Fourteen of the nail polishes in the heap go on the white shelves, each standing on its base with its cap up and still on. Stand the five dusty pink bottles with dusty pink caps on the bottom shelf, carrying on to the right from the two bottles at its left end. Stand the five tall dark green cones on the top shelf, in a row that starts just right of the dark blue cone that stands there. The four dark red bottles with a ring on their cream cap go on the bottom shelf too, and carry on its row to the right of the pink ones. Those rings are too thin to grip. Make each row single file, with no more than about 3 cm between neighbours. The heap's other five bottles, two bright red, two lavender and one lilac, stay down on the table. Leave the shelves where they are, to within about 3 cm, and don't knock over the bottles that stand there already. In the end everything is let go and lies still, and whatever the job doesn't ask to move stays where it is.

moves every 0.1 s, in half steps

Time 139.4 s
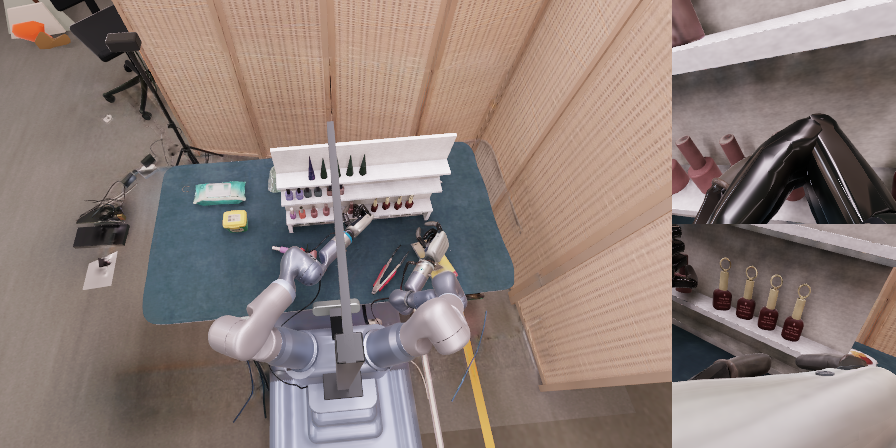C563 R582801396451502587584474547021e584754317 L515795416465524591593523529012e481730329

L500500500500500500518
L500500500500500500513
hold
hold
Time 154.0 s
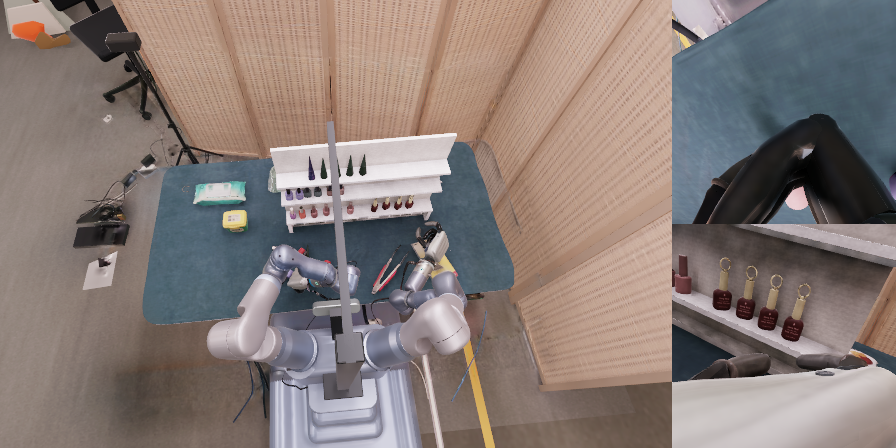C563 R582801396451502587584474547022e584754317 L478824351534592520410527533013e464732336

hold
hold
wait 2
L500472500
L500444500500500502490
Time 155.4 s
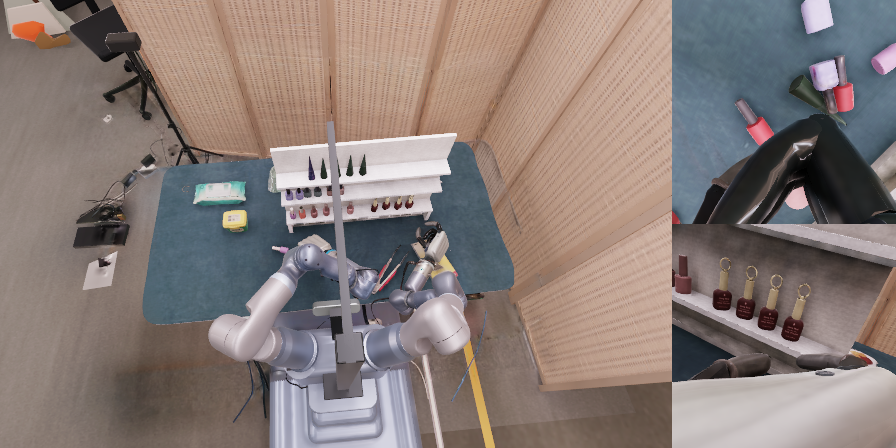C563 R582801396451502587584474547022e584754317 L483803370500599511441491580013e483719332

L527486557505550535490
L527486555505550533490
L530486547507550535490
L530482543507550535490
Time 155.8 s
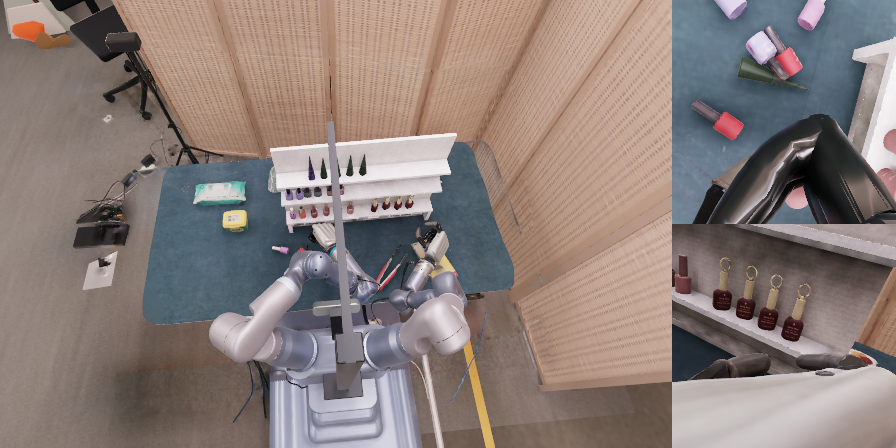C563 R582801396451502587584474547022e584754317 L489799381480596518476478594013e488720328

L533482533507550535490
L535480528507550535490
L538482522507550535490
L538482520509550535490
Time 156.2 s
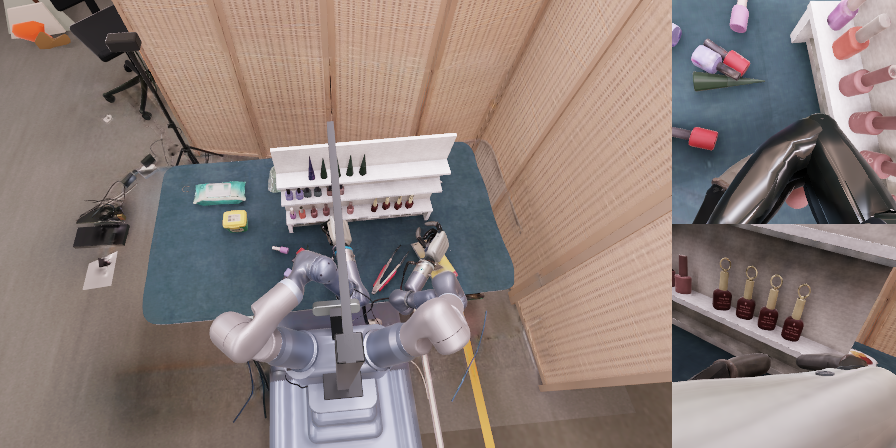C563 R582801396451502587584474547022e584754317 L496795388466588532516472595013e490720326

L538484518510550537490
L540486518510550537490
L543490516510548537490
L543492514512548537490
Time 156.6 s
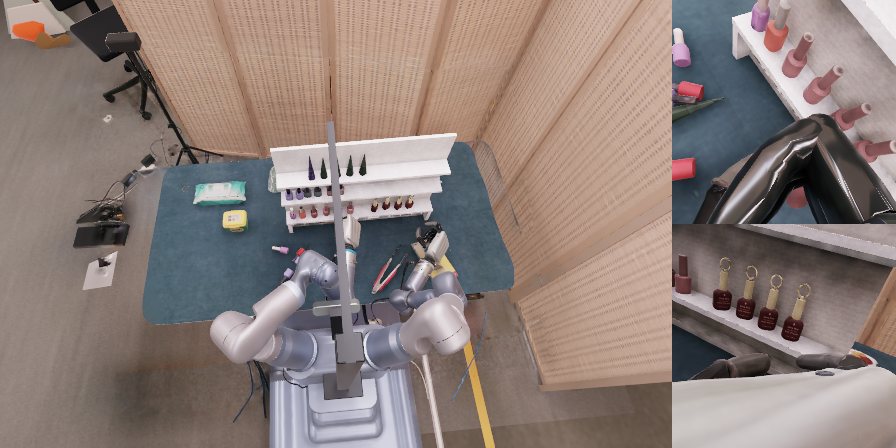C563 R582801396451502587584474547022e584754317 L504791392459575552554473580013e493720323

L547496513514548538490
L545498510516546540490
L547500511518546538490e490524501
L547500513518546538490e481522510
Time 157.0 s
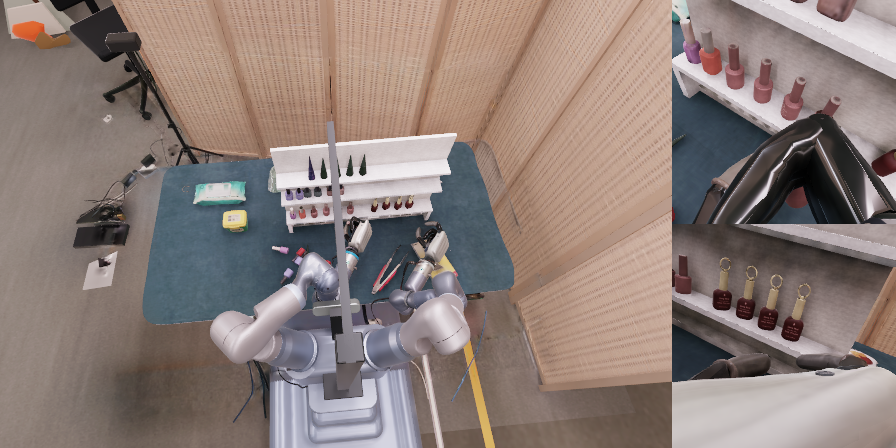C563 R582801396451502587584474547022e584754317 L514790394462555574583484554013e493723322

L541502516517544536490
L541502516517544536490
L540502520518546538490
L538504524518546538490e467504529
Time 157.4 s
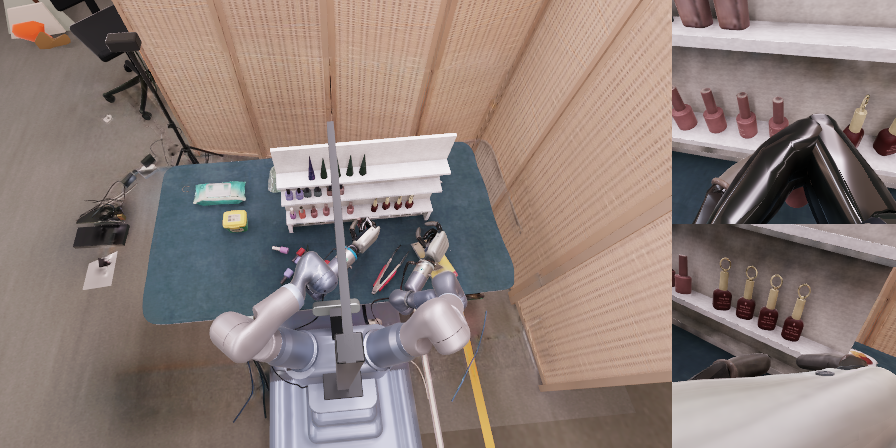C563 R582801396451502587584474547022e584754317 L524790398477536590597503523013e490726323

L531502535517542536490e454498542
L521500550515538532490
L508496561512526523490
L498500564509516515490
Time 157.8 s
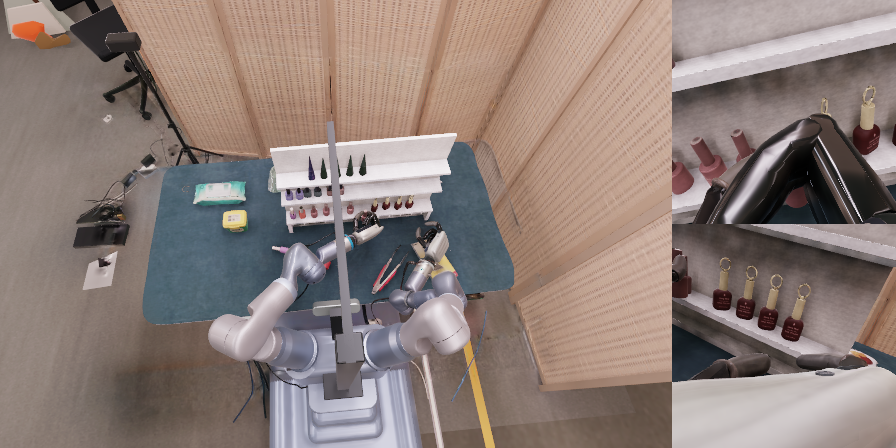C563 R582801396451502587584474547022e584754317 L528790408494525597598521501013e482727330

L493502556503506506490e447516525
L492506545e450518521
L493510535
L491512527
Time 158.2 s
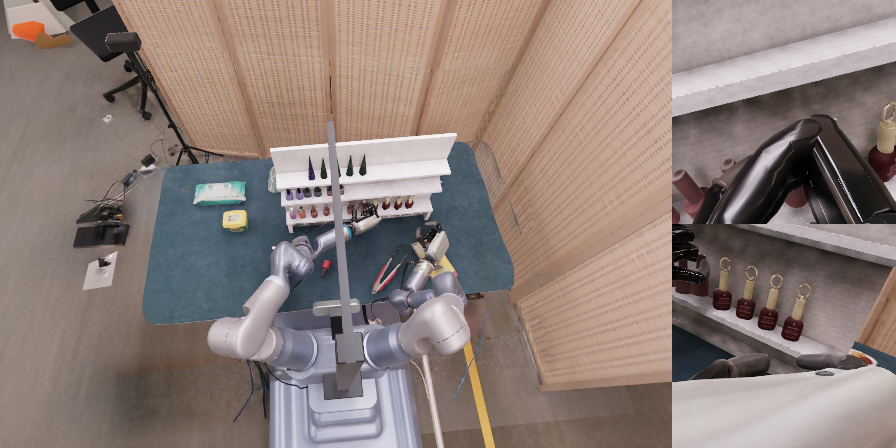C563 R582801396451502587584474547022e584754317 L527791416495524597597522500013e474730333

L495520512
L498522504
L500514500
L498508498
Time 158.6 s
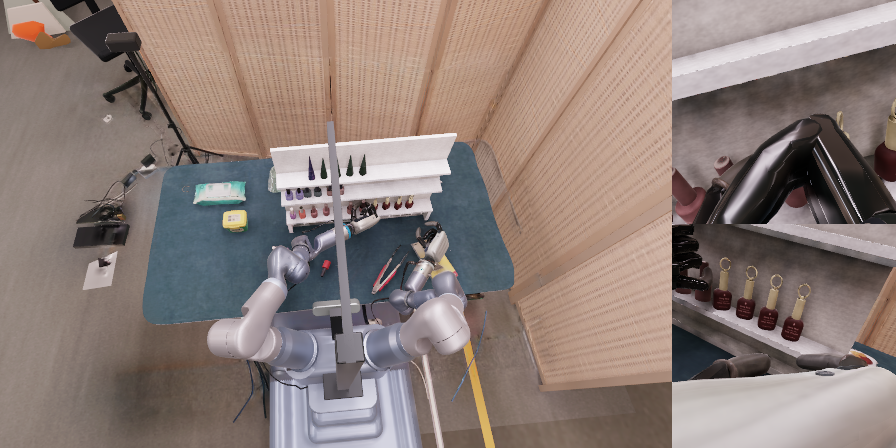C563 R582801396451502587584474547022e584754317 L527793418494524597597523500013e471734332

L500504498
L500504498
L500504496
L498504496
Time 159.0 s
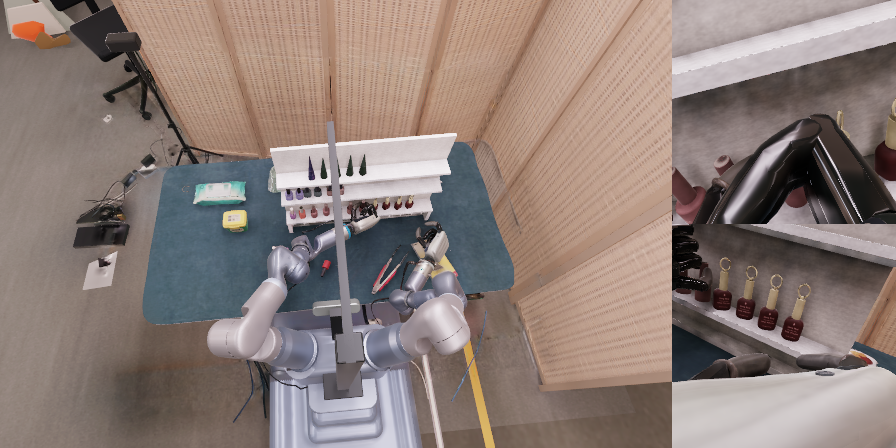C563 R582801396451502587584474547022e584754317 L527793418494524597597523500013e471734332

hold
hold
hold
L500500500500500500517
L500500500500500500517
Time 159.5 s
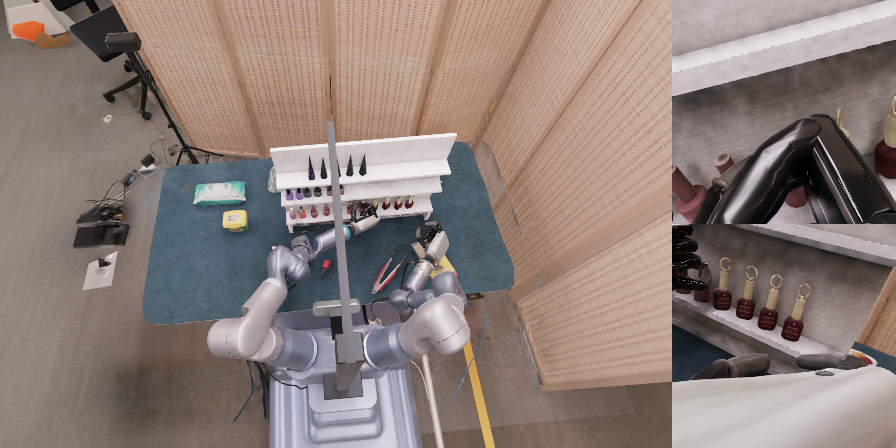C563 R582801396451502587584474547022e584754317 L527793417495524597597523500016e471734332

L500500500500500500513
hold
hold
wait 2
L501500472
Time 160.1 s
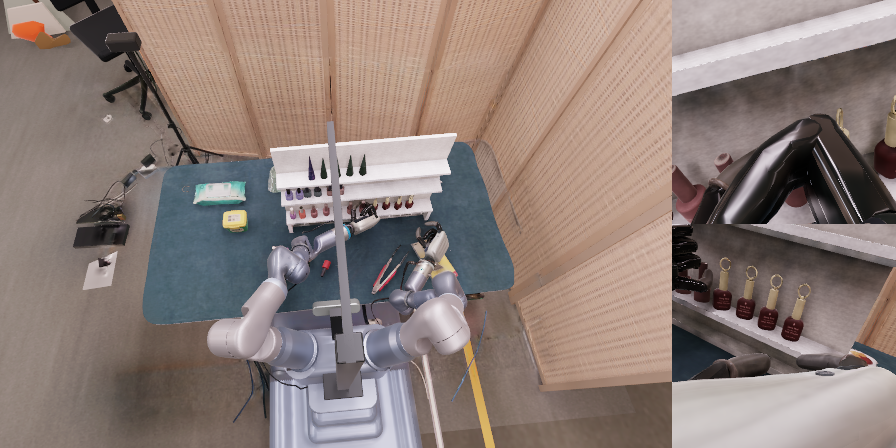C563 R582801396451502587584474547022e584754317 L527794416494524597597523500020e472733332

L503500446498500500500
L487504422483490490500
L466502416472480483500
L437508424462474478500e489440529
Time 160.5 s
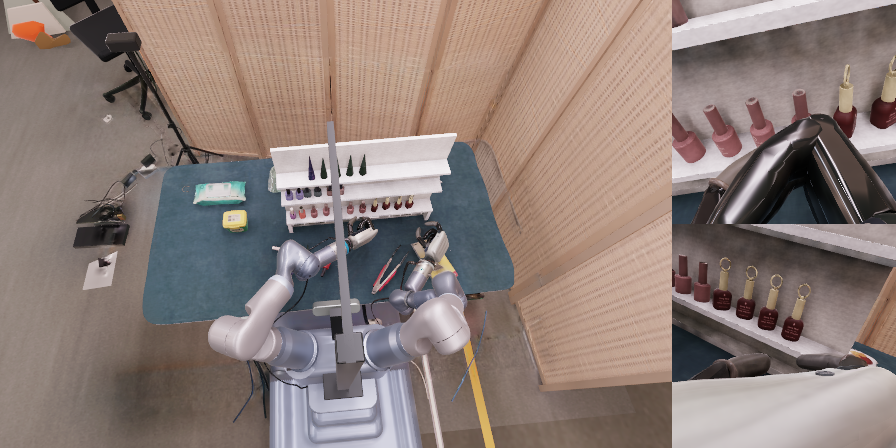C563 R582801396451502587584474547022e584754317 L522796401488538592598517506020e478724333

L419510440456470476500e456448540
L400514456452466473486
L395516460454466475486
L391520463456466476493
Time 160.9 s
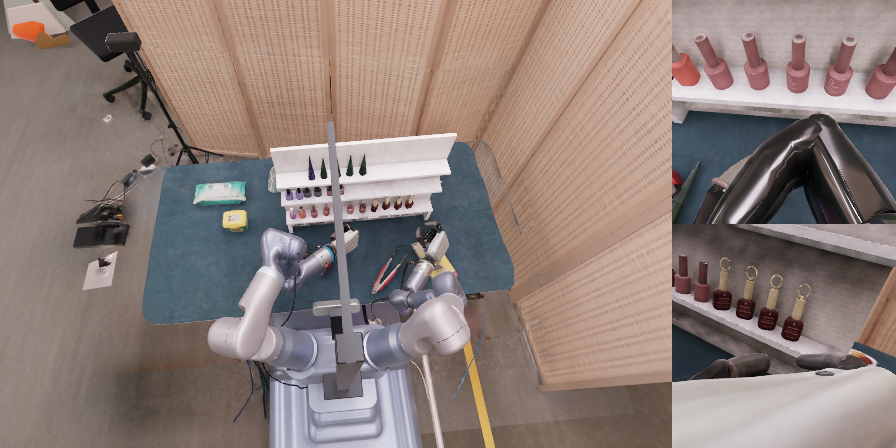C563 R582801396451502587584474547022e584754317 L503800390480569570597504524011e468715340

L389520465456468476500
L385520467456468478500
L381520468456466480500
L381524468456466480500
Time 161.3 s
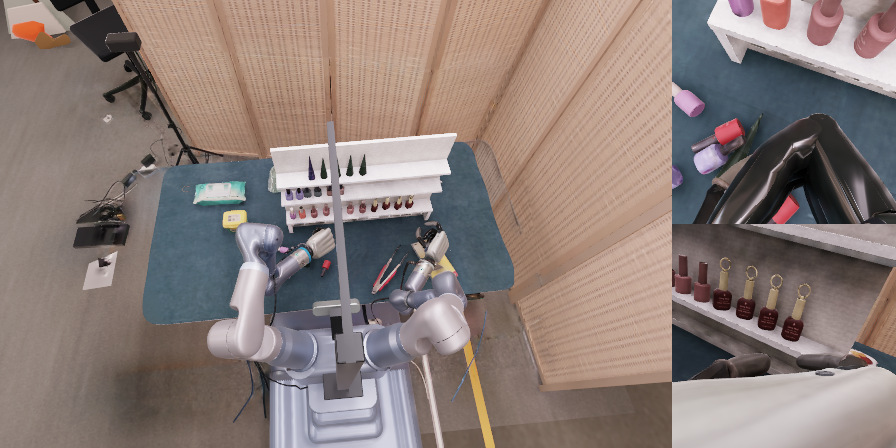C563 R582801396451502587584474547022e584754317 L482805382482591538589499545011e453710343

L379526466456468480500e397468504
L390522471462472482500e406470497
L402518476467476485500
L443508490482488494500
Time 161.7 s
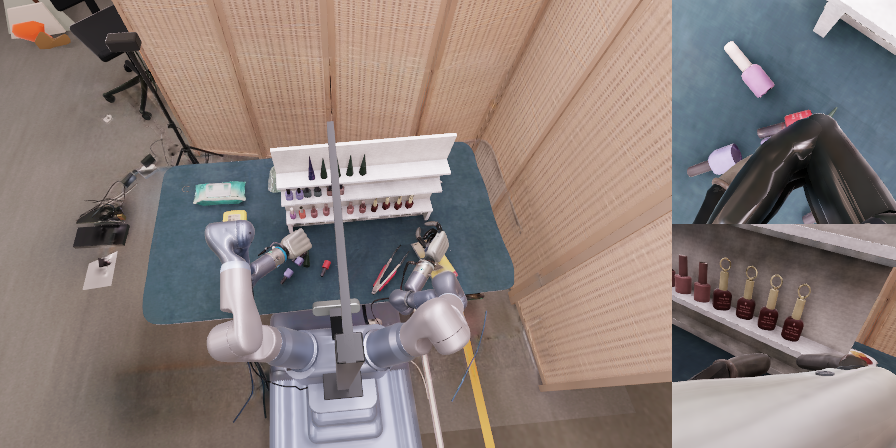C563 R582801396451502587584474547022e584754317 L463809376491599510580501560011e438705343

L474502501
hold
hold
hold
L523502488488492495500
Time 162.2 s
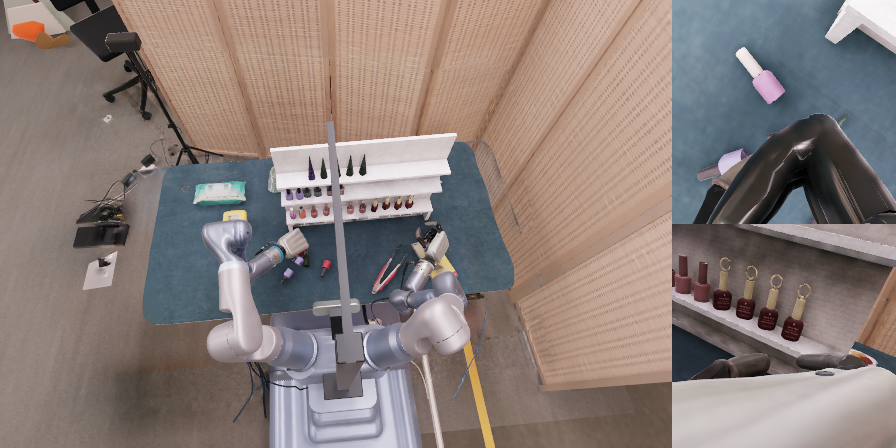C563 R582801396451502587584474547022e584754317 L462810376491599507578503562011e437704343

L550502477479484488500
L542498484485490490500
L529514489487492493500
L525526488485488492500
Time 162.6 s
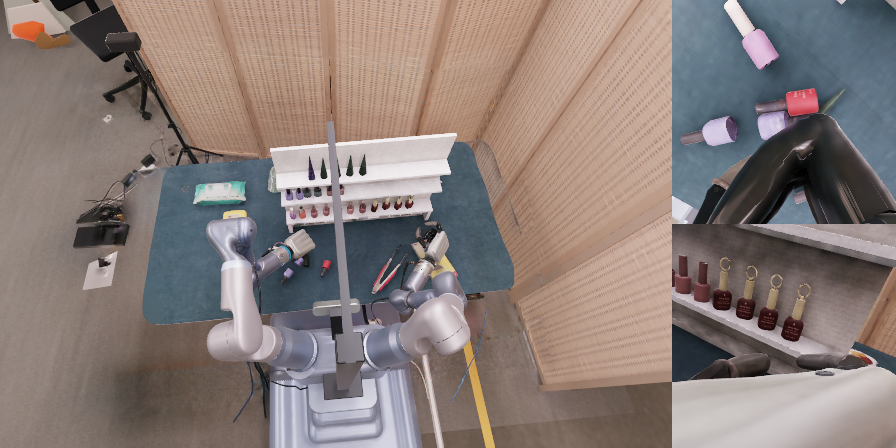C563 R582801396451502587584474547022e584754317 L470811372497600495573505568011e440702344

L530526485487492493500
L517526492492496497500
L504528498
L500526498
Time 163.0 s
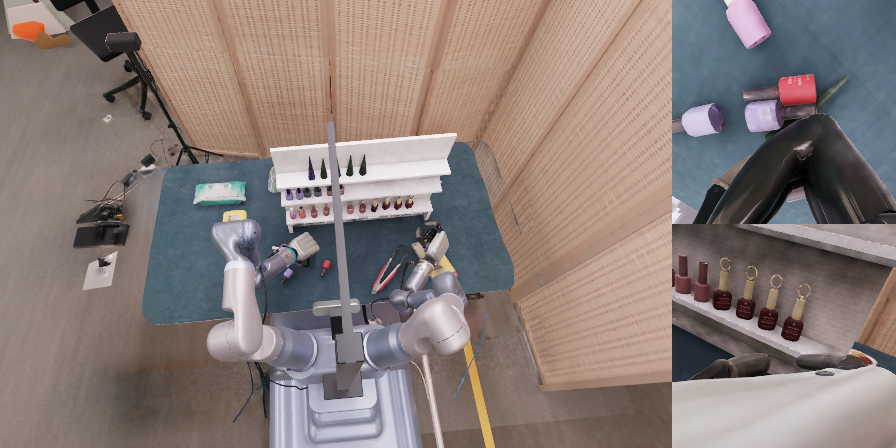C563 R582801396451502587584474547022e584754317 L473816371499600490572507569011e442706344

L500522498
L500516498
L500514498
L498516498
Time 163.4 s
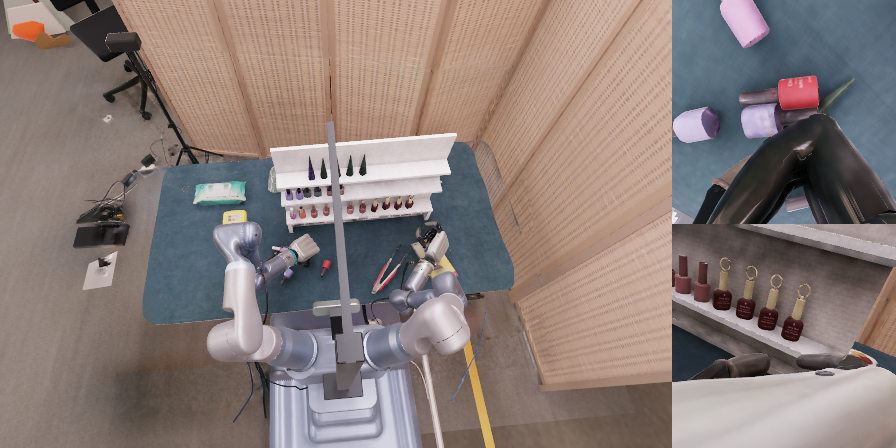C563 R582801396451502587584474547022e584754317 L473819371499600490572507569011e442709344

L500516500
L500516498
L500510498
L498506498
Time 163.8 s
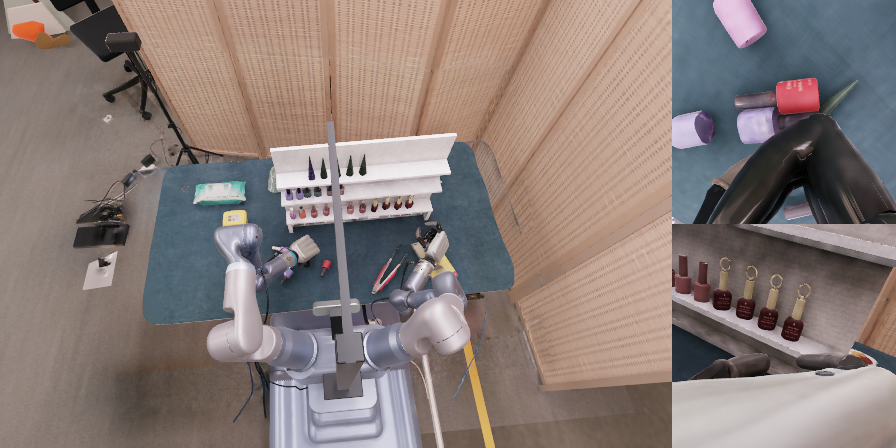C563 R582801396451502587584474547022e584754317 L473821371500600490572507570011e442711343

L498504498
L498504498
L498504498
L498504498
L498504498
L498504498
L498504498
L498504496
L499504486
L499504474
L500506464
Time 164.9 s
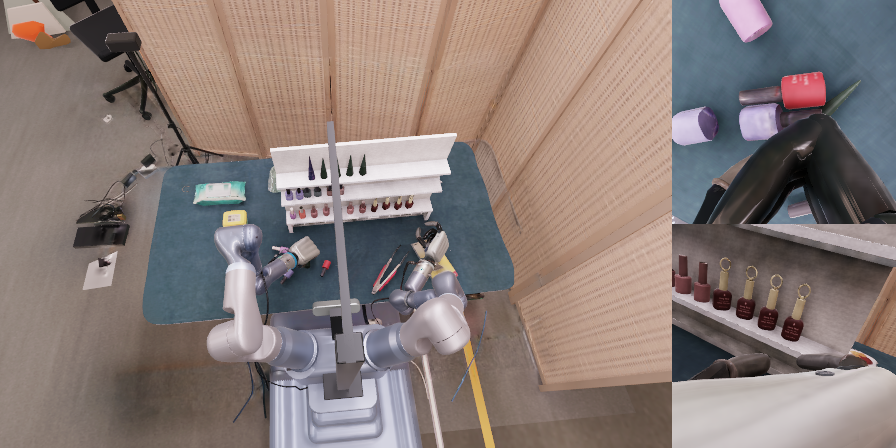C563 R582801396451502587584474547023e584754317 L473821369500600491572507570011e442712343

L500508462
L498512460
L498512462
L495512465
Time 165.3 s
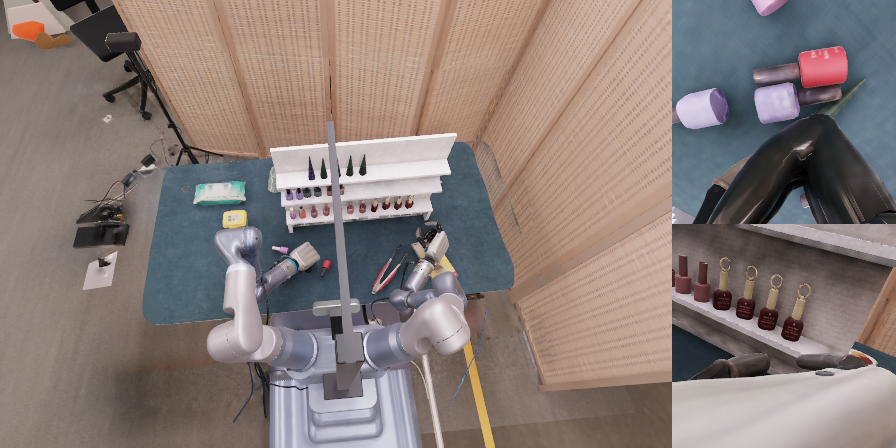C563 R582801396451502587584474547023e584754317 L473821364501600492571505570011e441714343

L493510467
L493510467494500501500
L493510469
L495510469
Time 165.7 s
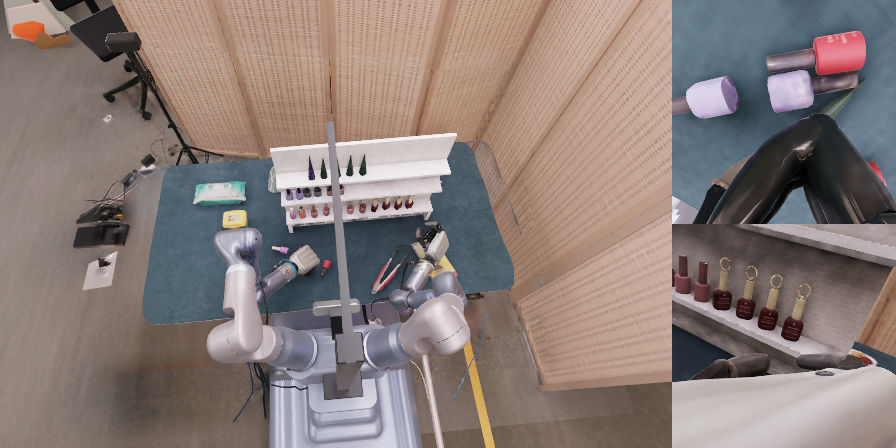C563 R582801396451502587584474547023e584754317 L473821361501600492571505570010e441716343

L495510469
L495510473
L494510479
L494510483
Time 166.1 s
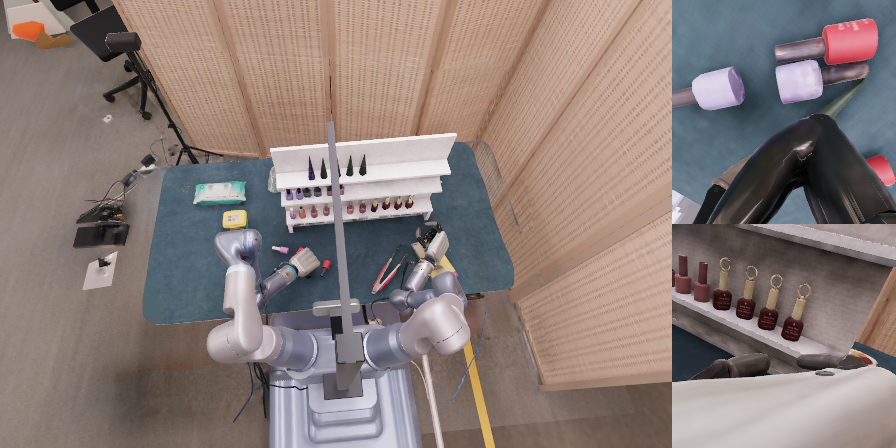C563 R582801396451502587584474547023e584754317 L474822359501600492571505570010e440716343

L493510485
L493510485
L500500500500500500500
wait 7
L500476498
L500452498
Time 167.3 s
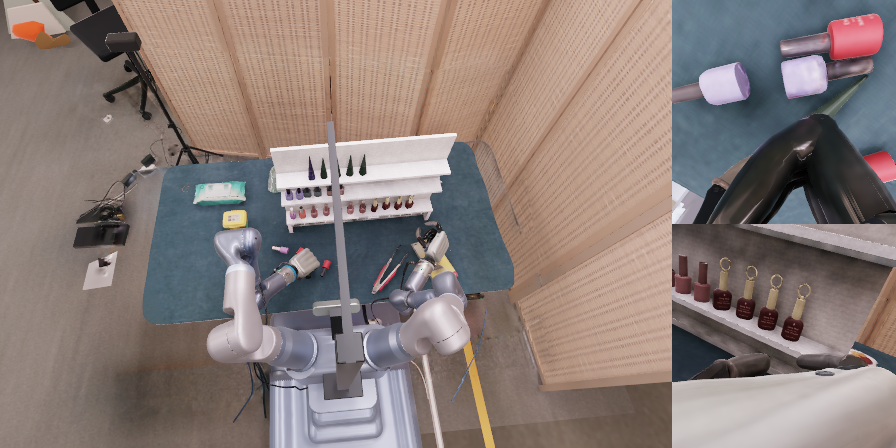C563 R582801396451502587584474547023e584754317 L473819358501600490571506570010e440713343

L500434520496514496500
L500430538493528491500
L488462563493544493529
L488492577491552493529
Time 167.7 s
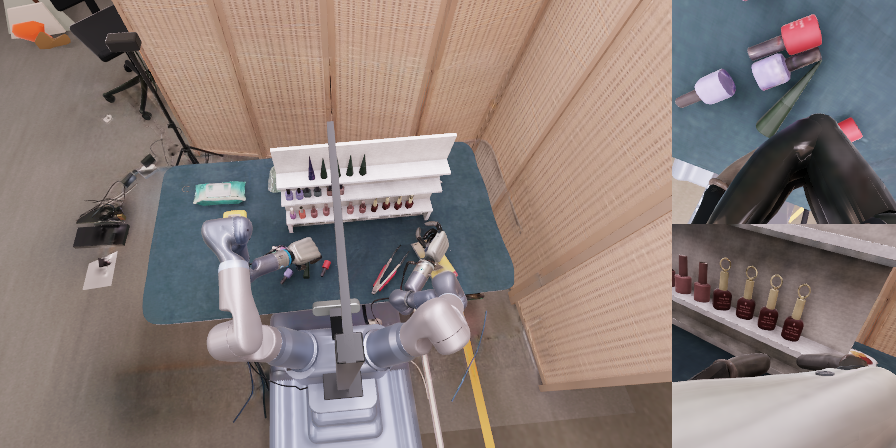C563 R582801396451502587584474547023e584754317 L475810364507598480585504553025e438701343

L480516576494550497516
L485522571496546496500
L495518534498528498500
L499508510502512500500
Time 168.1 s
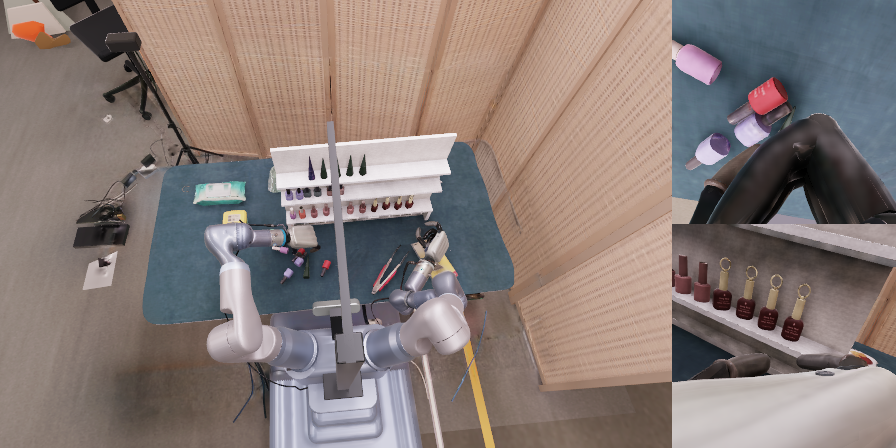C563 R582801396451502587584474547023e584754317 L473813375504597476595504531032e437708343

L503502494
hold
hold
hold
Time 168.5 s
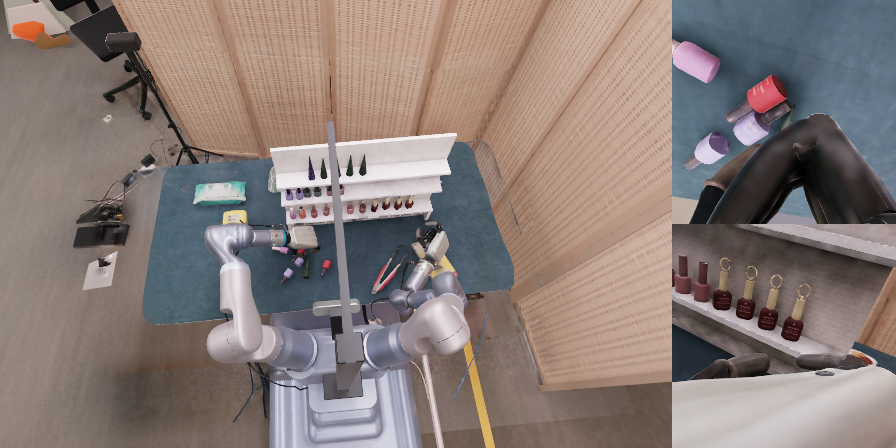C563 R582801396451502587584474547023e584754317 L473813375504597475595504531032e437709343

hold
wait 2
L500502482502516498500
L498504462504530496500
L497506451504534496500
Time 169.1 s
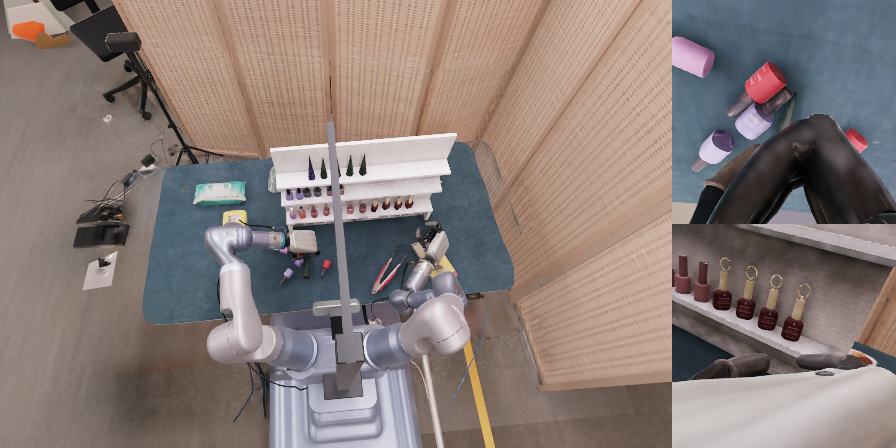C563 R582801396451502587584474547023e584754317 L473813370502597477598502517032e436712342

L498506454502534496500
L502518462502532496500
L503528468502526498500
L502524476502516500500
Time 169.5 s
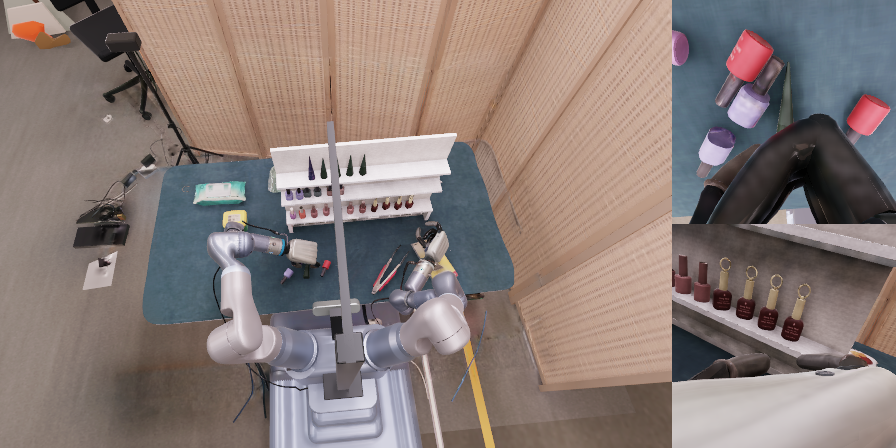C563 R582801396451502587584474547023e584754317 L473817363499598479600500498032e435718341

L503522490502508500500
L500522500
L500522498
L500518498
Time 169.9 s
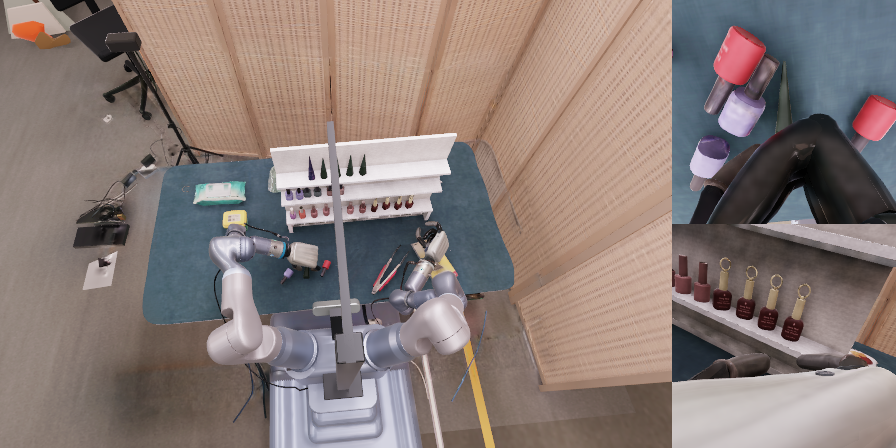C563 R582801396451502587584474547023e584754317 L473821362499598480600500495032e435723340

L500512498
L500512500
L500514500
L500516500
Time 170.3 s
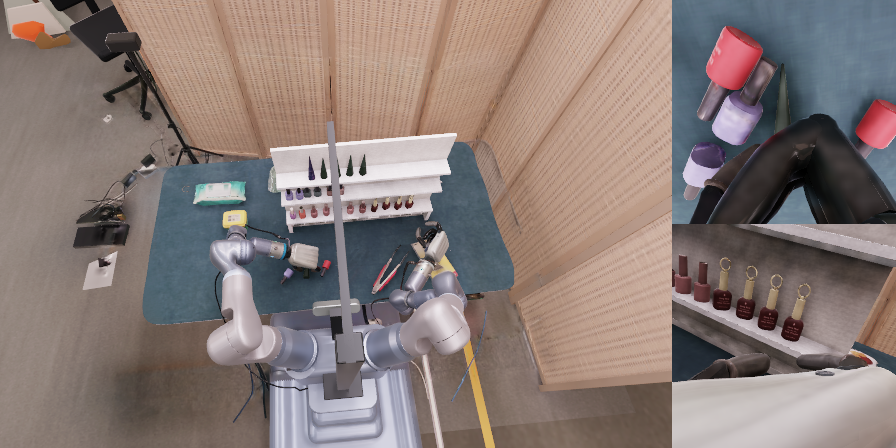C563 R582801396451502587584474547023e584754317 L473823362499598480600500495032e435725339

L498514500
L498508500500500500465
L500504500500500500464
L500500500498500500487
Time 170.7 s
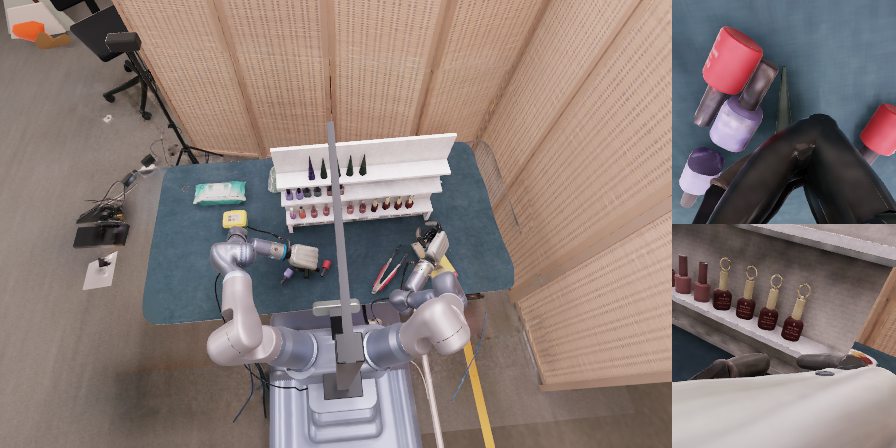C563 R582801396451502587584474547023e584754317 L473825362499598480600500495016e435728338

L500500500498500500487
L500500500500500500487
hold
hold
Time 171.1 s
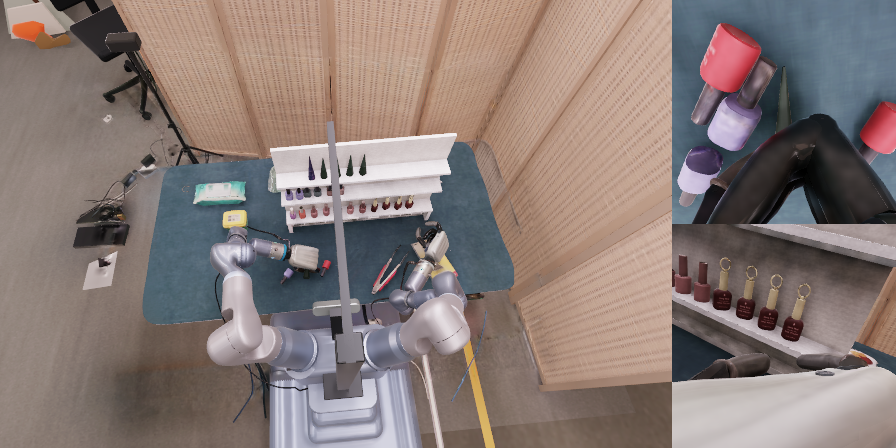C563 R582801396451502587584474547023e584754317 L473825362499598479600500495016e435727338

hold
hold
L500472504502500500490
L499444506504500500490
L519406516518496502490
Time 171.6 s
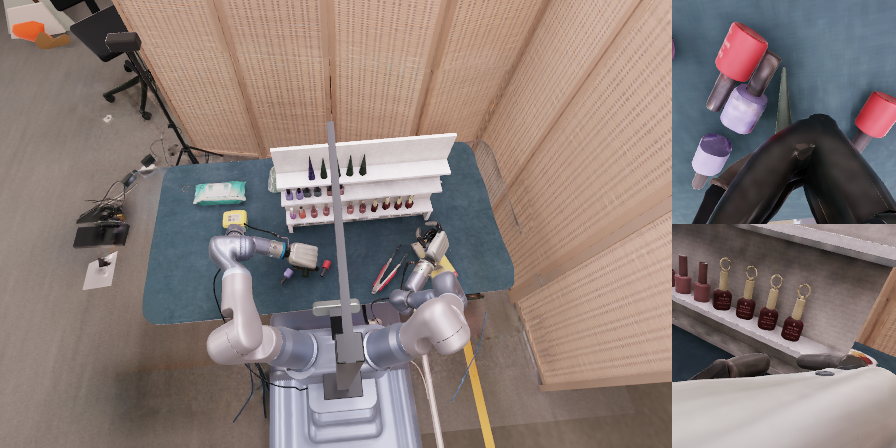C563 R582801396451502587584474547023e584754317 L473818363498599483600501495016e436718341

L534386521530492503490
L560376528540488506490
L571380537548486507490
L583386536548486507490
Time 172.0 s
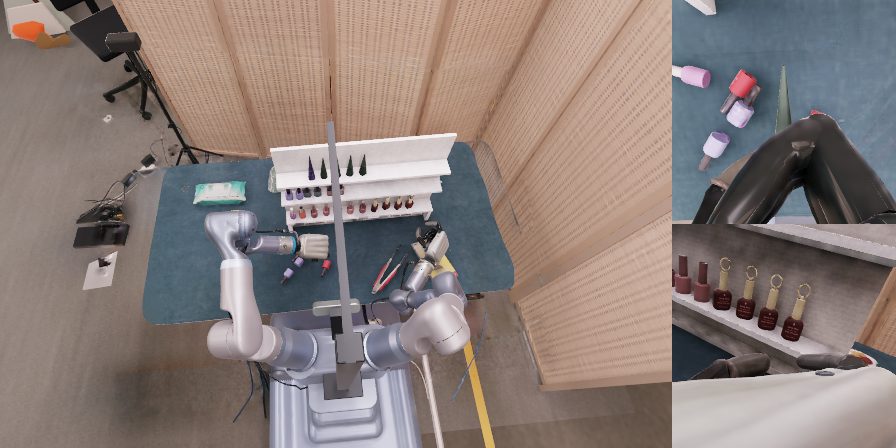C563 R582801396451502587584474547023e584754317 L484796370493599515600507502016e444689342

L583392538548486507490
L587396537548486507490e541424470
L587402537546486506490e559444472
L589404535544488506490
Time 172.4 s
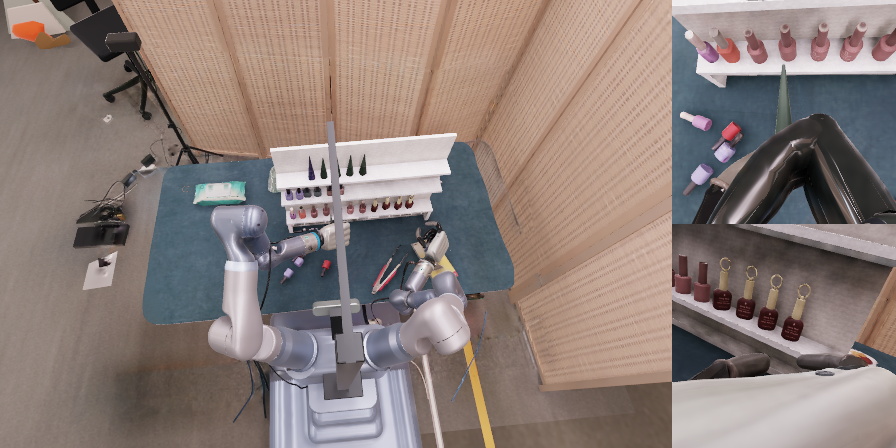C563 R582801396451502587584474547023e584754317 L500775379484586548598511515016e455675336

L591402537548490507490
L593406535550490507490
L593408537550490507490
L593408539550490507490
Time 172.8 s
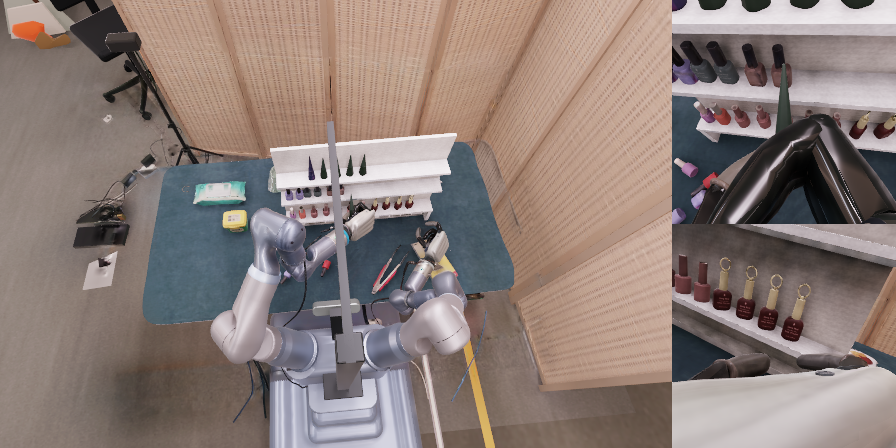C563 R582801396451502587584474547023e584754317 L517756388474563573596510526016e476672327

L592406543552490507490
L588408547555490509490
L585410553555490509490
L566428561550492507490
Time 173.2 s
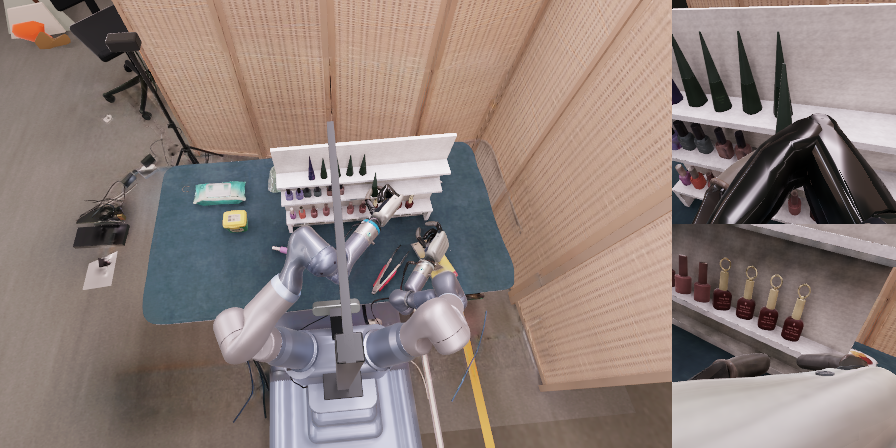C563 R582801396451502587584474547023e584754317 L534737399465529589593504536017e493678317

L546444569544492506490
L511476569527492507490
L492498565512496503490
L481514554
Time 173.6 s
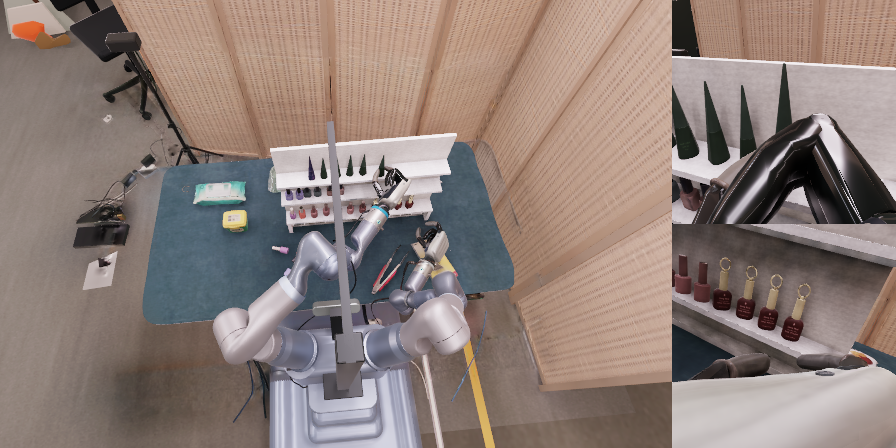C563 R582801396451502587584474547023e584754317 L537731412461512591592500539017e496688319

L484516543
L489522527
L492524517
L495524508
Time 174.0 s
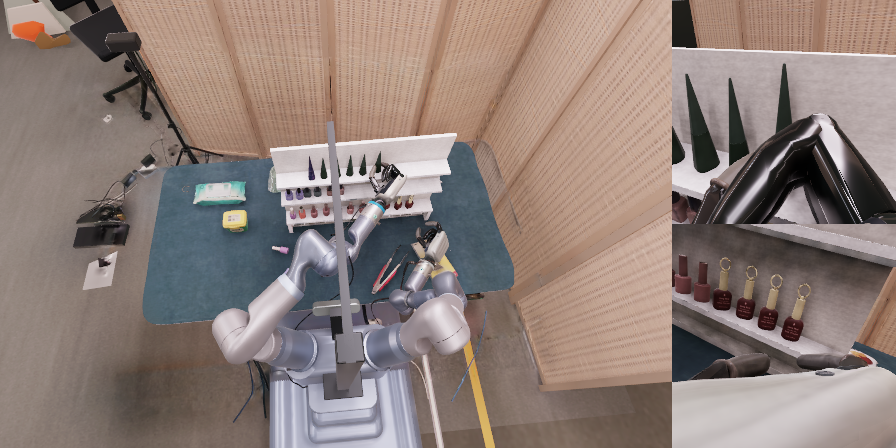C563 R582801396451502587584474547023e584754317 L535735417461512591592500540017e494692322

L496520504
L498510502
L498504502
hold
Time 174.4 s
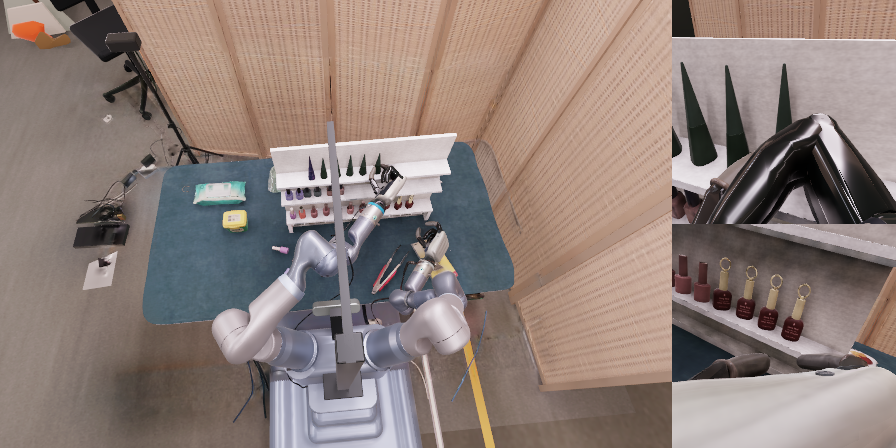C563 R582801396451502587584474547023e584754317 L535737418461512591592500540017e494694323

hold
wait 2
L498498500500500500519
L498498500500500500519
L498498500500500500514
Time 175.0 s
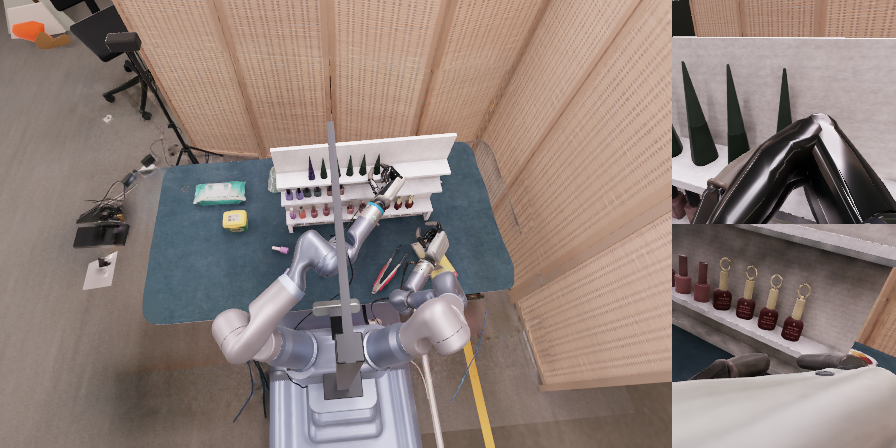C563 R582801396451502587584474547023e584754317 L535737418461512591592500540025e494694323

hold
hold
hold
R500500500500500500540 L510500477
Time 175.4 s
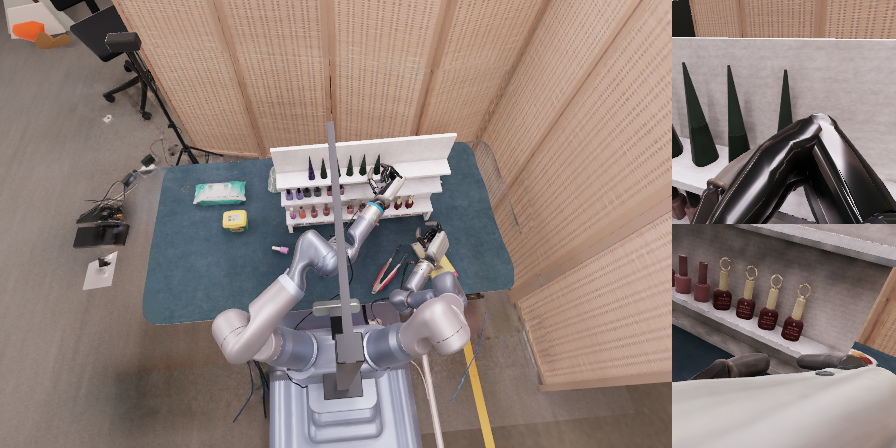C563 R582801396451502587584474547031e584754317 L535737417460512591592501540025e495694323

R500500500500500500540 L521500454500500498500
R500500500500500500540 L511508431496498482540
R500500500500500500539 L492520419491494465540
R500500500500500500528 L455532427488492455540
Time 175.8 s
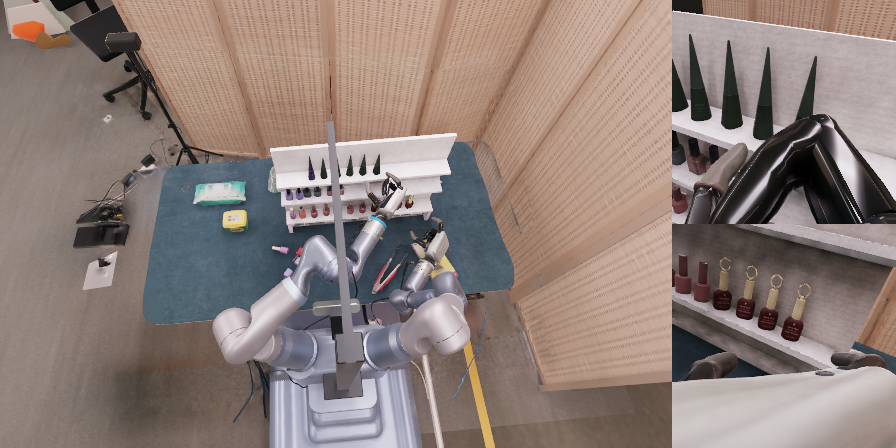C563 R582801396451502587584474547087e584754317 L534739404461522589589486542065e497694319

R500500500500500500512 L429538441489492449535
L402542458489488449524
L395546464489490449510
L386544469487490446500
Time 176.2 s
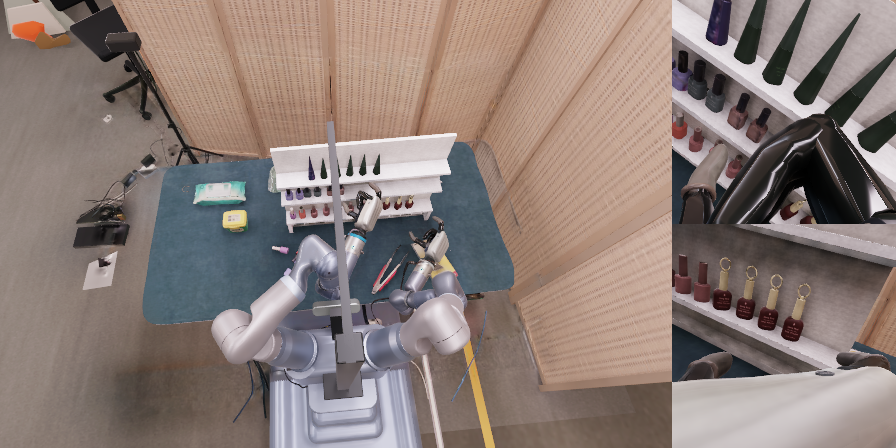C563 R582801396451502587584474547092e584754317 L516746396469544585575457550091e494701324

L383544468487490448500
L380540470485488448500
L380540470483488448500
L380538478483488448500
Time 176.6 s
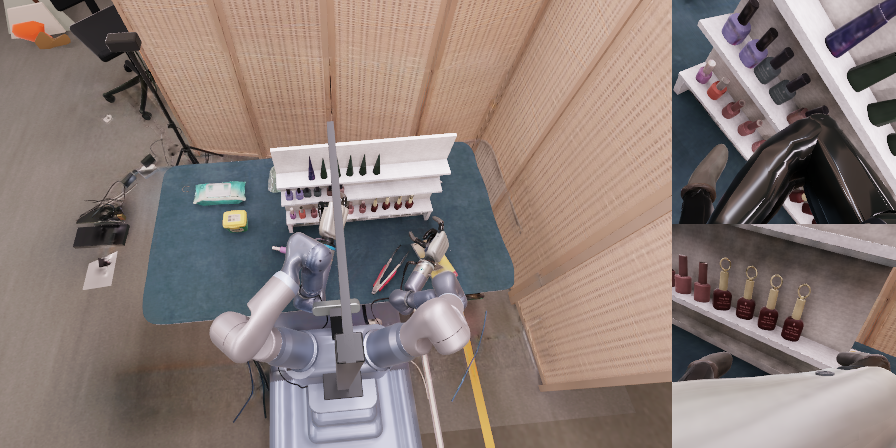C563 R582801396451502587584474547092e584754317 L493754390487563576548436561091e487709331

L379530484486488458500
L379530488486490458500
L374534490486490454500e477542512
L375536488484490454500
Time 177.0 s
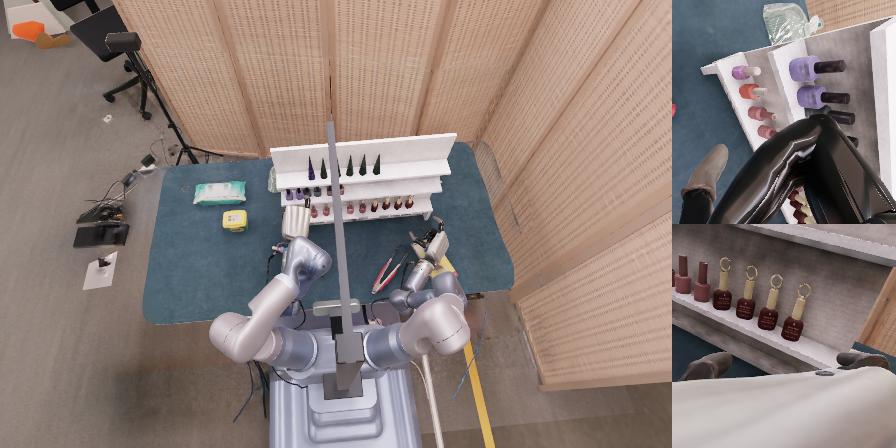C563 R582801396451502587584474547092e584754317 L470760388510571569519430569091e485715331

L375538484482488456500
L391532483486490462500e446538523
L409524487487492471500
L449518491491494487500
